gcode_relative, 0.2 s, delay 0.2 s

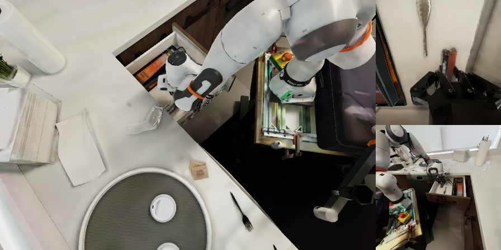R 512 135 -140, 3 4 -100, -79 61 0, 39. Camera 405 522 737, 4 -29 -96, -99 -15 0

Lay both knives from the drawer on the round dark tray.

G91 G1 X-9.1 Y-13.0 Z17.6 A-0.1 B-0.1 C0.0 S0.0
